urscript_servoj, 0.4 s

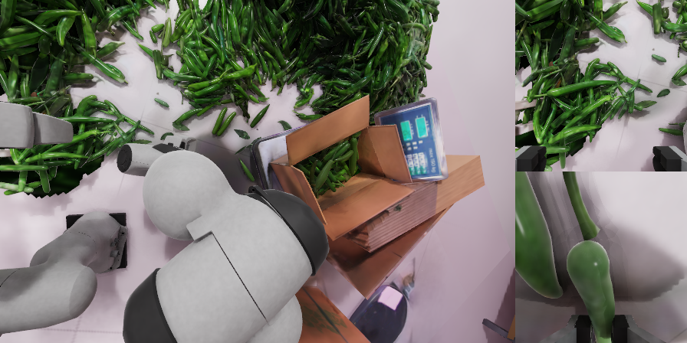R joints 8 20 24 -156 -49 134 43, 236 -107 28, -13 -58 -81, 98 -17 -3, 13. L joints -1 -38 0 -159 -1 120 45, 326 208 310, -2 -1 -100, -2 -100 1, 78. Camera 307 -121 826, -11 -28 -96, 4 -96 27
servoj([0.1391, 0.3446, 0.4157, -2.7245, -0.8509, 2.3383, 0.7565]) # right
rq_move(212) # right
servoj([-0.0181, -0.6658, -0.0031, -2.7757, -0.0109, 2.0917, 0.7885]) # left
rq_move(0) # left

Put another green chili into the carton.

servoj([0.0864, 0.0991, 0.4970, -2.7467, -0.5694, 2.2464, 0.4923]) # right
rq_move(216) # right
